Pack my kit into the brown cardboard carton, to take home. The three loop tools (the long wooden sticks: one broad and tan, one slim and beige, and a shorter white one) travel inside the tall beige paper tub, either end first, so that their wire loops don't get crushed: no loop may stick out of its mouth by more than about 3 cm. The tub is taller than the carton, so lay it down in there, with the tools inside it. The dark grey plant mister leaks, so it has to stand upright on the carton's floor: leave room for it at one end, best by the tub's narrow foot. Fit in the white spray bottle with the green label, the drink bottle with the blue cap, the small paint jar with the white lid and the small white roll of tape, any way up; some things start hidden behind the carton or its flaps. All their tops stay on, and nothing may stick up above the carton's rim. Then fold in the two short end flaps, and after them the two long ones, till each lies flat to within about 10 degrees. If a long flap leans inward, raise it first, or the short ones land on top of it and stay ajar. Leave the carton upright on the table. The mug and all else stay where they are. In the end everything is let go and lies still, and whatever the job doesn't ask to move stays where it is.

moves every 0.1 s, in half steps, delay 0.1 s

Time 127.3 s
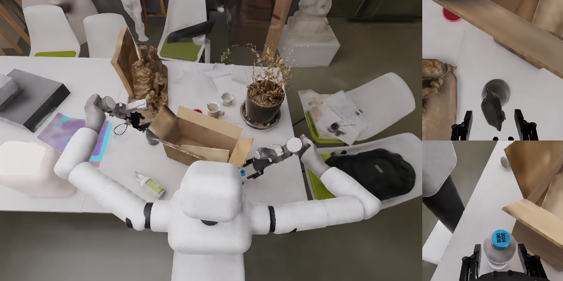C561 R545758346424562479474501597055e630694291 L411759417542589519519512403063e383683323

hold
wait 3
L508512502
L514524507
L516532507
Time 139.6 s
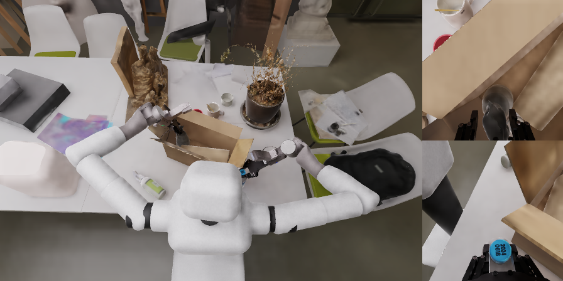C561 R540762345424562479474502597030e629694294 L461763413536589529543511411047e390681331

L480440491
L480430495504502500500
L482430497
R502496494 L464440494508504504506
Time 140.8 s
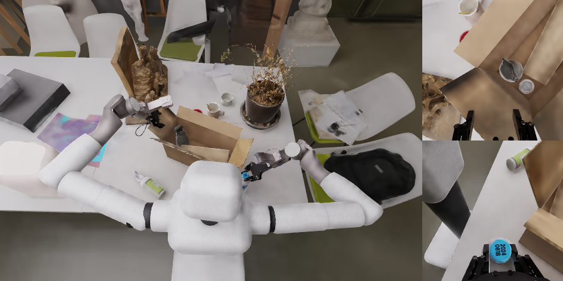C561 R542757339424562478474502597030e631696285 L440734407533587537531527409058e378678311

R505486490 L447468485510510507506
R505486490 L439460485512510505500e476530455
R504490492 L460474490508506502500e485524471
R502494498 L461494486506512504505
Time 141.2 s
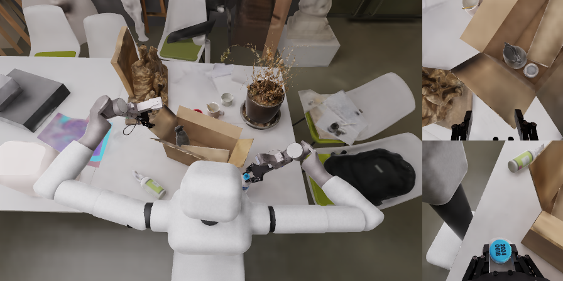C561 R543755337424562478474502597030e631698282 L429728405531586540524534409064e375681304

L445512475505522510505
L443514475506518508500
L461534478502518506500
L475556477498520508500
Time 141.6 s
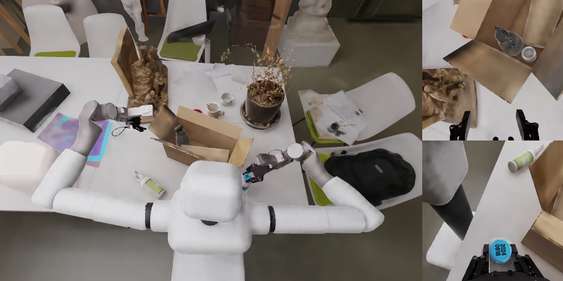C561 R543754337424562478474502597030e631698281 L420730401531586539508539408068e372686298

L477570475494518508500
L487546481494510504500
L491548484494510504500
L493562482494516506500
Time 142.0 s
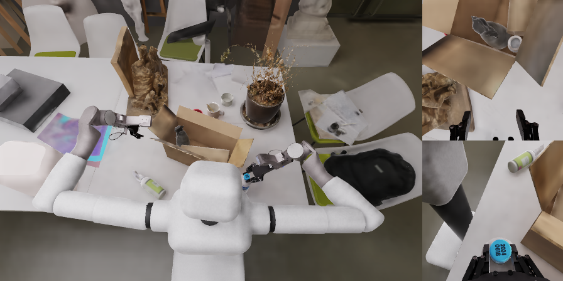C561 R543754337424562479474502597030e631698281 L417740397531589533495537407068e372689296

L491576476492516506500
L493552482494508504500
L495550476492508504500
L496558468490516505500
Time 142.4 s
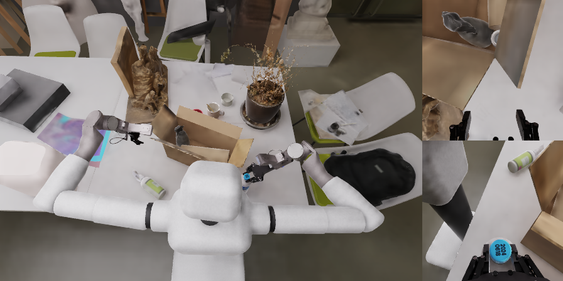C561 R543754337424562479474502597030e631698281 L415752393531591526484532407068e371690296

L494570460488518505500
L495546474492510504500
L498542468490510503500
L498548454486514503500
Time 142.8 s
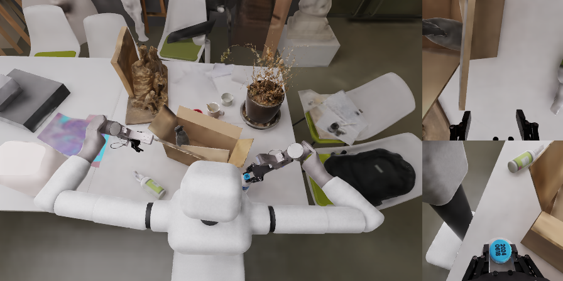C561 R543754337424562479474502597030e631698281 L415762387530594517473526407068e371691297

L497556444484516505500e498516500
L500538462490512503500e498516498
L502532458488510499500
L501536442484512501500
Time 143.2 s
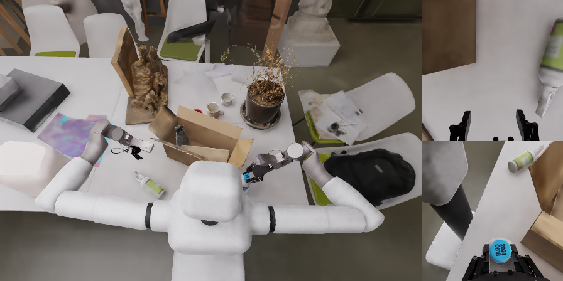C561 R543754337424562479474502597030e631698281 L414770378528596506463516408068e371693297

L499540434480514503500
L500528454486510501500
L502526454488510501500
L503528438484514503500
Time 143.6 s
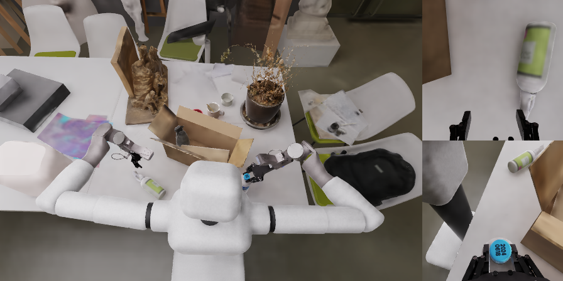C561 R543754337424562479474502597030e631698281 L414776368527596493455506411068e371694296

L502534428480514503500
L500524452486508501500
L502526458488508501500
L502530454488508501500
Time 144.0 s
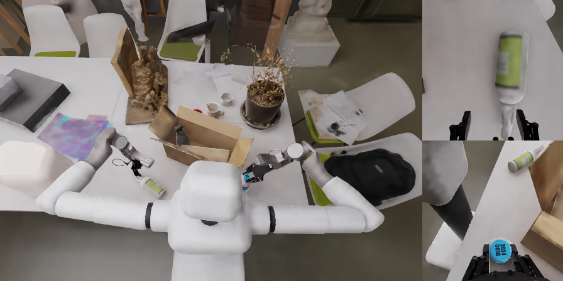C561 R543754337424562479474502597030e631698281 L415782357524595481448496415068e371694296

L502530452488508501500
L504524462490508499500
L504518470492506500500
L503518480
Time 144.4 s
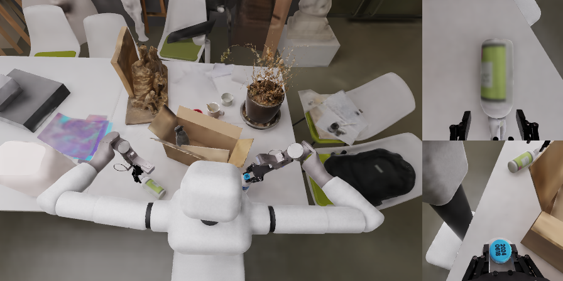C561 R543754337424562479474502597030e631698281 L415787349522594473443490418068e371694296

L505518488
L505516490
L505514490
L504514492
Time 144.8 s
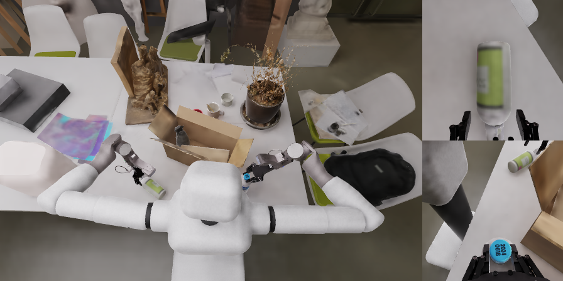C561 R543754337424562479474502597030e631698281 L415789347522594472443489419068e371695297

L502512492
L502512492
L504512492
L502508492
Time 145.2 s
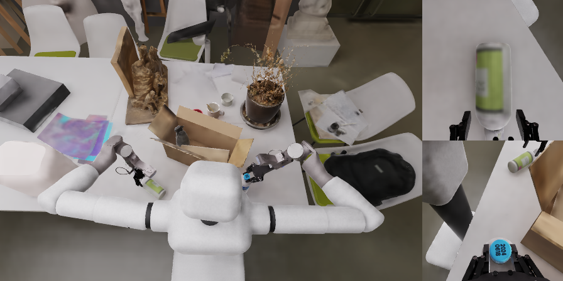C561 R543754337424562479474502597030e631698281 L416792346522594472443489419068e371695297

L502504496
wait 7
R492482498
R486464495498502500490
R474434491496504502490
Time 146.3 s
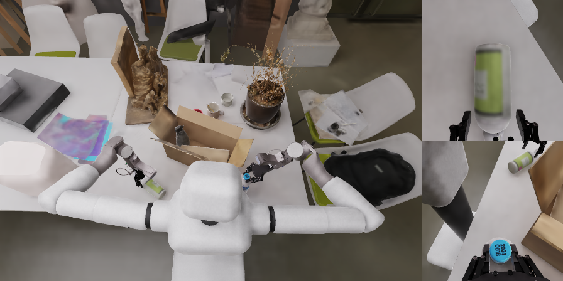C561 R542752337424562478475503597030e631698281 L416792346522593472443489419068e371695297

R467412486496504504490
R463400486498504504490
R463398486498504502490
R461398486498504502490
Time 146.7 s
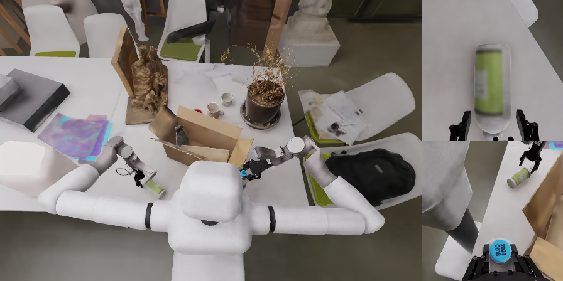C561 R536734334422559479479507597030e631698280 L416792346522593472443489419068e371695297

R461398486498502502490
R463400486498502502490
R463400486498504500490
R461398486498504500490
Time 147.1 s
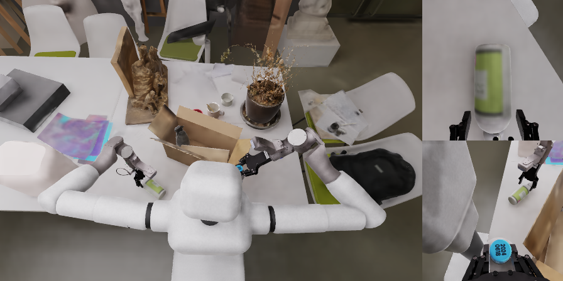C561 R528713330420556479482511598030e631694284 L416792346522593472443489419068e371695297

R461398486500504500490
R462400502500508502490e492468546
R463400514498512502490e487468551
R468418546498520506490
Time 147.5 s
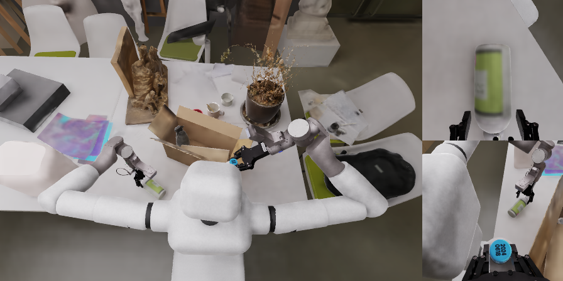C561 R520691329419555482487514598030e629686291 L416792346522593472443489419068e371695297

R472434575502526506490
R486466579502526504490
R496490574504522502490
R500500572504520504490
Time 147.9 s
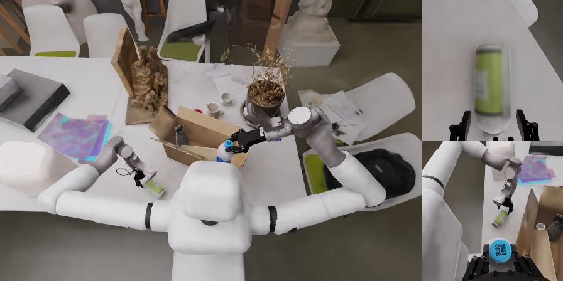C561 R515681343415552498505512599030e627681298 L416792346522593472443489419068e371695297

R498502544502512502490
R498510542500512502490
R497516560502516502490
R498520572502520502490
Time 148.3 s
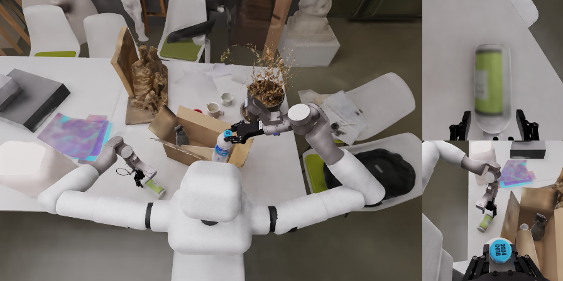C561 R515682354414551509516509598030e627681299 L416792346522593472443489419068e371695297

R498512542500512502490
R492518540498512500490
R487524557500518500490
R485532565500520500490
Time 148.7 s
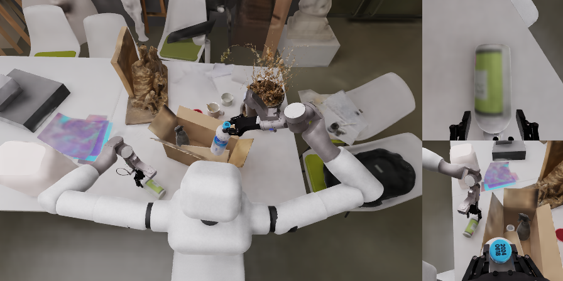C561 R515685366416550520528508596030e626681302 L416792346522593472443489419068e371695297

R488520537500510500490
R482526533498510498490e491504526
R475532549500518498490e486504535
R469542550498518498490
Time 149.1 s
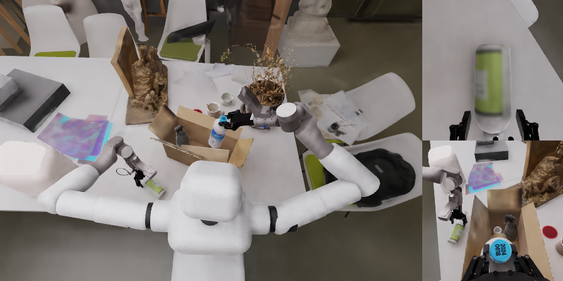C561 R512689376419550531539507592030e624680306 L416792346522593472443489419068e371695297

R479528527498510498490
R473532523498510498490
R464540536498516496490
R456552536496516494490
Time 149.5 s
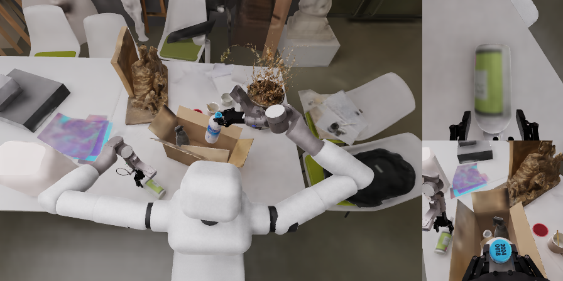C561 R507695385424551540550506586030e621680312 L416792346522593472443489419068e371695297

R471534519498508498490
R471536517496508498490
R462542530496514496490
R452552530496514494490
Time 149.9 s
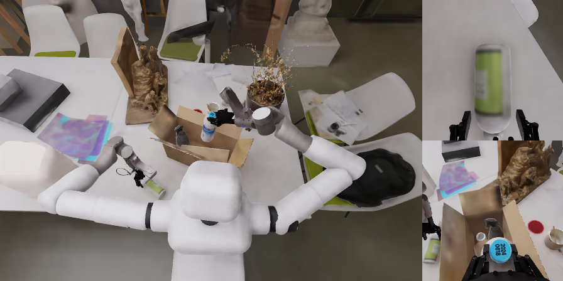C561 R501703391430553547558506581030e617678319 L416792346522593472443489419068e371695297

R469534516498508496490e472508539
R469536516496510496490e470512541
R460542530496516496490
R448552529496514496490
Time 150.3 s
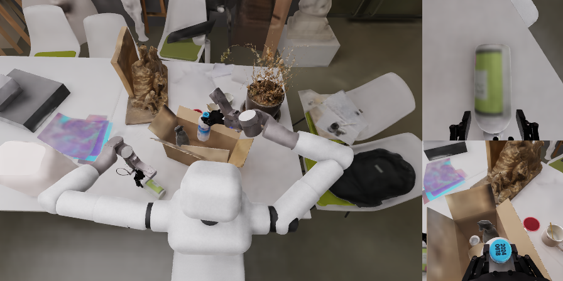C561 R494710396437556553567505574030e610678328 L416792346522593472443489419068e371695297

R469536518498508498490
R471536517496510496490
R462542530496516496490
R450554529496516494490
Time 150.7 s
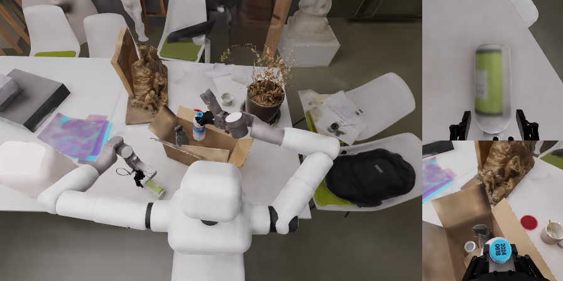C561 R487717402443558558574504568030e601678336 L416792346522593472443489419068e371695297

R469538516498510496490
R475542513498506498490e469526524
R477554525498508498490e464536528
R473564521496508498490
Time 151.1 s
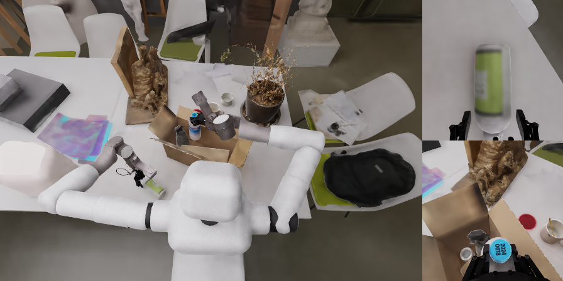C561 R481726406450560562579503562030e592681342 L416792346522593472443489419068e371695297

R485560513496504498490
R494554506
R500546504
R498538502
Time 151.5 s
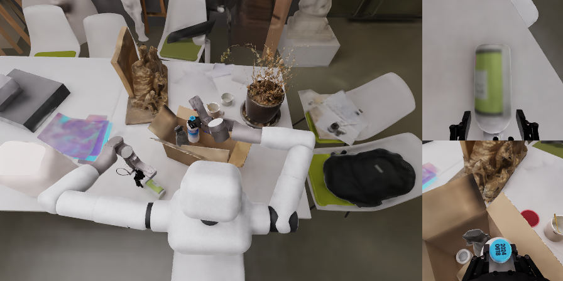C561 R479736409452561562580503560030e587686346 L416792346522593472443489419068e371695297

R498528502
R498524502e498522504
R498520502e498522504
R498520500
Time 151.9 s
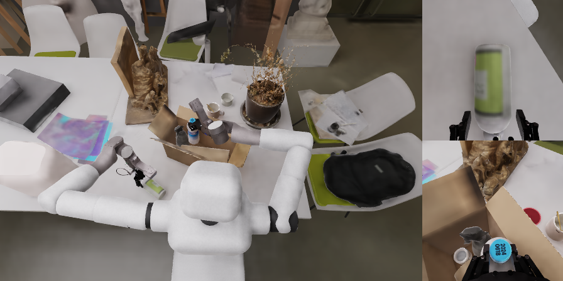C561 R479741410452562562580503560030e587689346 L416792346522593472443489419068e371695297

R500518500
R500518500
R498518500
R498516500
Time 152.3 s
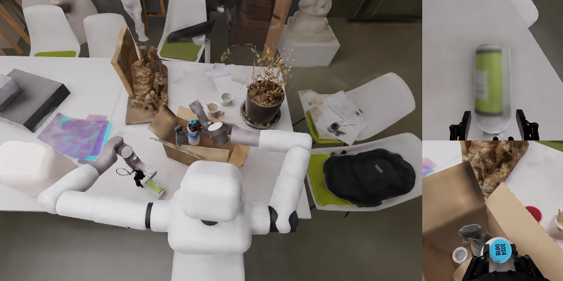C561 R479744410452562562580503560030e587691346 L416792346522593472443489419068e371695297

R498510500
R498506500
hold
hold
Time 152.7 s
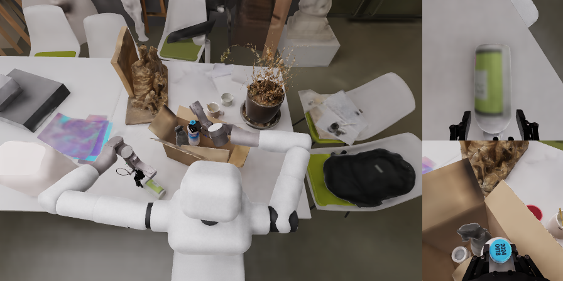C561 R479746410452562562580503560030e587692347 L416792346522593472443489419068e371695297

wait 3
R500508500
R500516500
R500518498
R500518498
R500522496
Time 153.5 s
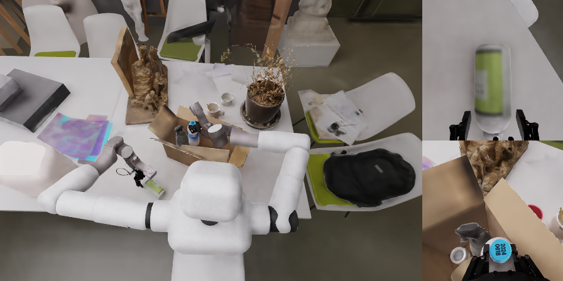C561 R479748410452561563580503559030e586693347 L416792346522593472443489419068e371695297

R500522496
R498522496
R498522496
R498520496
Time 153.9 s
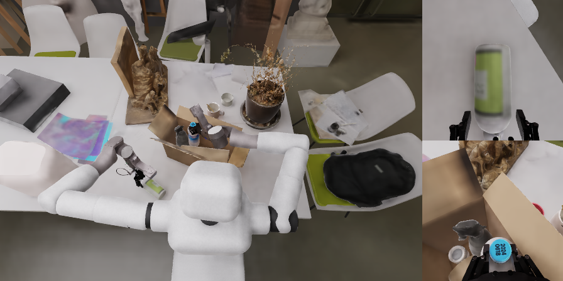C561 R479751410452561563580503559030e586695347 L416792346522593472443489419068e371695297

R500520496
R498520496
R498520498
R498520498e500520500
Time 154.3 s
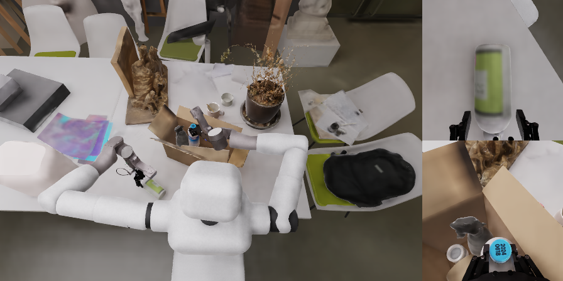C561 R479755410452561563580503559030e586697347 L416792346522593472443489419068e371695297

R500520496e500522500
R500520496
R502512498
R502512498
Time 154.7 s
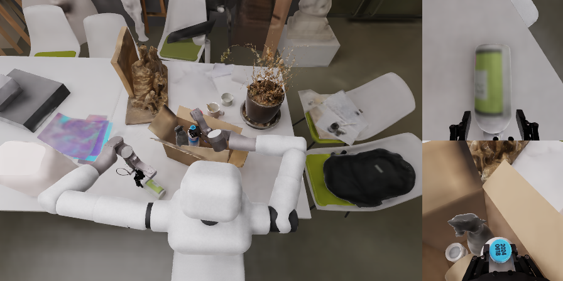C561 R478758410452561562580503560030e585700347 L416792346522593472443489419068e371695297

R500514498
R500516498
R500514496
R498508496
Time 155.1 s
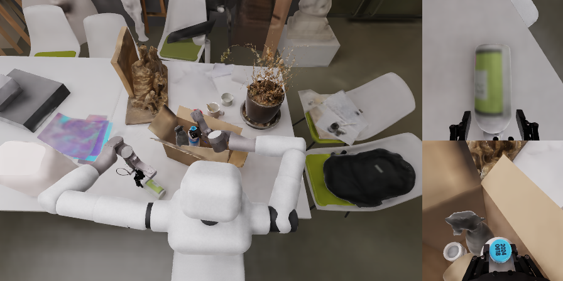C561 R479760410452562562580503559030e585701347 L416792346522593472443489419068e371695297

R498504498
hold
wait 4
R500502498500500500517 L504516494
R500502498500500500517 L509532488
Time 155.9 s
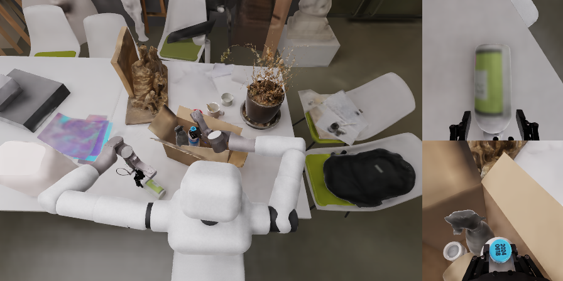C561 R479761410452562562580503559030e585701347 L416793346522594472443489419068e371695297

R500500498500500500514 L509542482
L509542482
L503524488498502502460
L498508494498500502460e500512500
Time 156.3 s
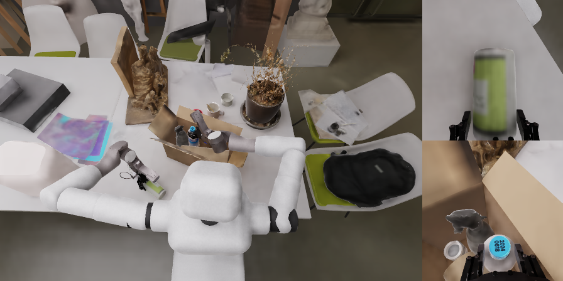C561 R478761410452562562580503560045e585701347 L419800344522593472442489419066e372695300

L498502500498500502460e498512496
L498502498500500500460
L498502498500500500460
R511488491
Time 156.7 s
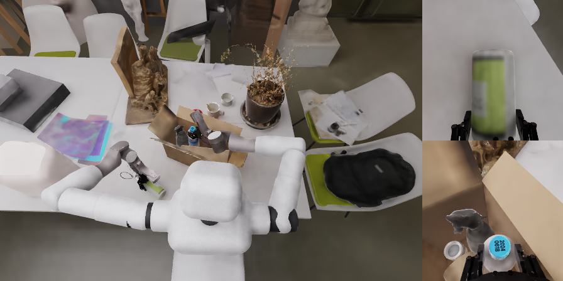C561 R478761410452562562580503560045e586701347 L419801343521593471442488419064e372696300

R519476477
R523452479
R523436485
R518436493502500502500
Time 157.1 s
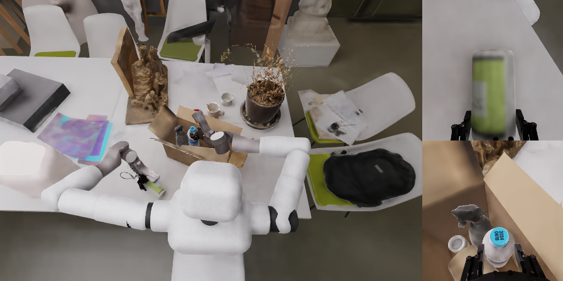C561 R482755405452562562580503560045e590699345 L419801343521593471442488419064e372697300

R536456492500494506489e554496471 L498488500
R559472489495490510489e576506454 L500474502
R574480494493492510493 L504464508
R575480492495492510488 L505462514
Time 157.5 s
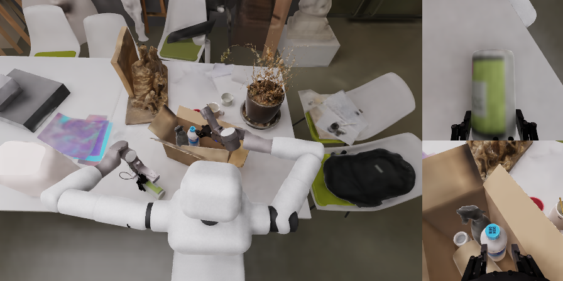C561 R490747403445561557576508564036e601696338 L418798342520593470442486420064e372696298

R575476492495492510489 L503462512
R575478492496492508494 L505462510
R574476494495492510489 L504476508
R574478494495492510489e550512432 L502490508
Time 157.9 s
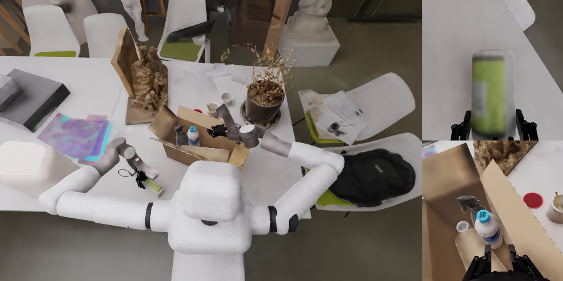C561 R503743399436559550570517570023e614696326 L419792343520593470442487420064e371696297

R576480496496492508493e543514436 L500496504
R574486494493492510492 L502496504
R578490496494494508493 L500496504
R578492496494494506500 L500496504
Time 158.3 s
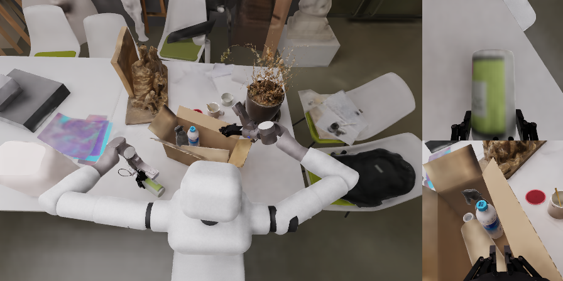C561 R517739397428556542562524574010e623697314 L419791344521593470442487419064e371696296

R578494500494492506500 L500496504
R580498502492494504500
R580500502492496504500
R578504502492494504493
